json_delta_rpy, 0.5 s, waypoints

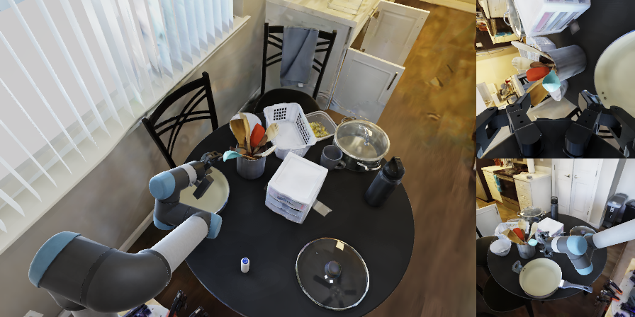R 601 243 267, 85 -2 -53, -51 28 -81, 74. Camera 92 -227 1231, 48 34 -81, 58 -82 0

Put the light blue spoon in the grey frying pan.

{"arm": {"position": {"x": 73.0, "y": -1.1, "z": -37.5}, "rotation": {"roll": 2.3, "pitch": 1.1, "yaw": -1.3}, "grip": 0.88}}
